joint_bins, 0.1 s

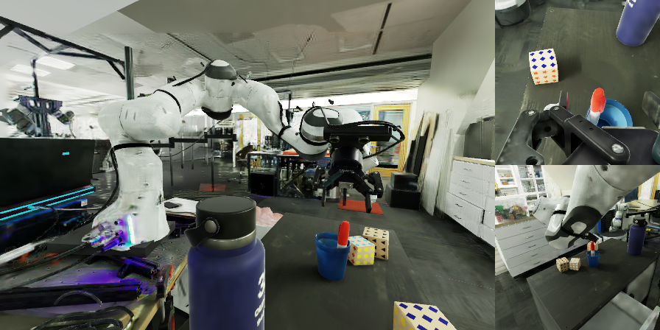R joints -110 -60 108 -113 12 116 -78, 526 -98 526, -27 -72 -64, -94 34 2, 86. Camera 346 -535 669, -8 99 -11, 100 8 0

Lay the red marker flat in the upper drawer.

126 126 132 127 129 132 129 172
